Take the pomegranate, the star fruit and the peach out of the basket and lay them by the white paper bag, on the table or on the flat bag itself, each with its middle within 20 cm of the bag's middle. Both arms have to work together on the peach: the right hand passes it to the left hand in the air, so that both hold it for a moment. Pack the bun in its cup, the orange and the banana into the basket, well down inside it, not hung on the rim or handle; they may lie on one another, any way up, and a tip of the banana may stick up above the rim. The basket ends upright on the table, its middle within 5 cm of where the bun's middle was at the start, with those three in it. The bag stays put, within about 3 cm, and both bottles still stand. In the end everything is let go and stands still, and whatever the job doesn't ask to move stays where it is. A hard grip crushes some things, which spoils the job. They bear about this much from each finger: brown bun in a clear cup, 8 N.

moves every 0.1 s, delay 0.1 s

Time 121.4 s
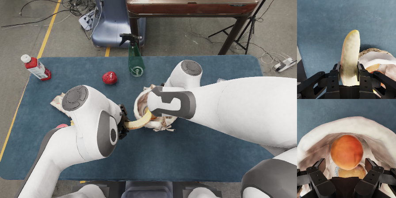C566 R513693326478597501526507404078e552553245 L474668293521598505500495600027e451560181

R506456490496502511500
R509453491498499508482
R512453492501496505482
R513456494503491501485 Le506503499
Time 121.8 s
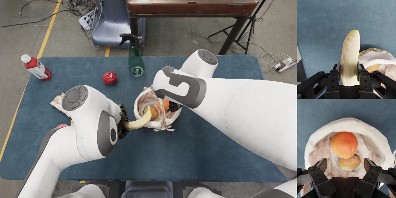C566 R516680325467594495526504404066e548550235 L474668294521598505500495600027e451560182

R514459495504487499494 Le506503499
R513464497505484498500 L506501507
R514467498505482498500 L513502514
R515469498505481497500 L522504522
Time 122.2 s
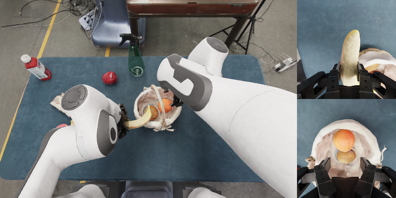C566 R518670325468595493538506408060e545549228 L474668295522598505500495600027e452560183

R515471499505481497500 L527505528
R515471500506480497500 L531507530498498500490
R514472500506480496500 L532507532497497500490
R513472500505481496500 L532508531497497500490
